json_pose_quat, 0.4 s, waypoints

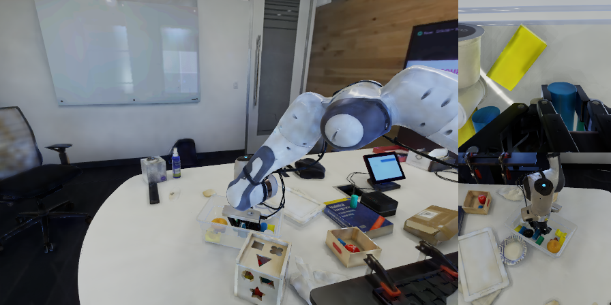R 593 304 20, 4 -4 -100, 57 82 -1, 29. Camera -149 614 669, 89 -29 -34, -30 -95 2
{"arm": {"position": [0.593, 0.304, 0.020], "rotation": [0.024, 0.300, 0.954, -0.012], "gripper": 0.029}}

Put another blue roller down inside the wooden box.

{"arm": {"position": [0.584, 0.292, 0.102], "rotation": [0.028, 0.300, 0.953, -0.012], "gripper": 0.000}}
